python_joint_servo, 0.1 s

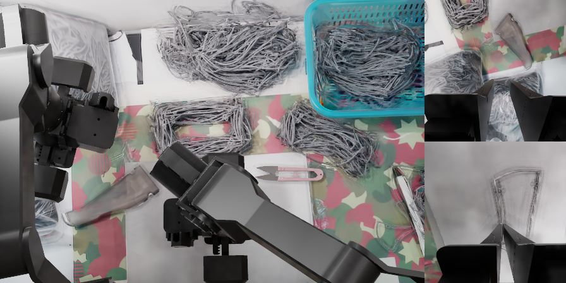R joints 51 88 45 -48 0 -40, 144 2 20, 0 -1 -100, 100 3 0, 0. L joints 11 86 70 -75 0 111, 243 226 132, -2 0 -100, -99 16 2, 21. Camera 49 20 883, 25 0 -97, 1 -100 0
right.servo_j([0.886, 1.537, 0.788, -0.834, 0.002, -0.703])
right.gripper.move(0.000)
left.servo_j([0.193, 1.499, 1.217, -1.312, -0.007, 1.931])
left.gripper.move(0.021)

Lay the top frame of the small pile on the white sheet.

right.servo_j([0.887, 1.544, 0.784, -0.826, 0.002, -0.710])
